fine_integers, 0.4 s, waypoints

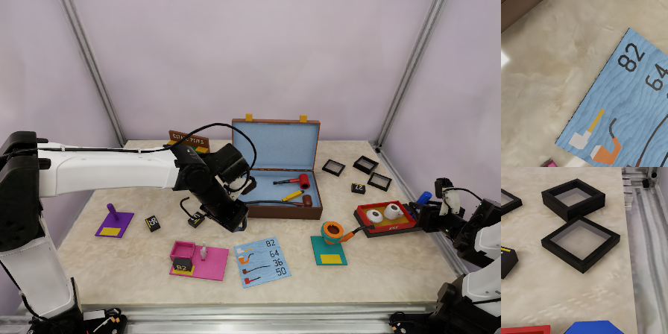R 312 -490 78, 94 12 -32, 12 -99 0, 41. L 220 58 116, 15 -35 -93, -65 -74 17, 44. Camera -172 28 638, 76 -1 -65, -1 -100 1
31238,-49022,7817,-24927,-1550,-17832,4084,21958,5796,11564,26686,-9574,3790,4442

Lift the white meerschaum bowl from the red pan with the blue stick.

30943,-49060,8117,-26941,-1538,-14656,4204,26574,998,11742,23353,-12418,4270,4144
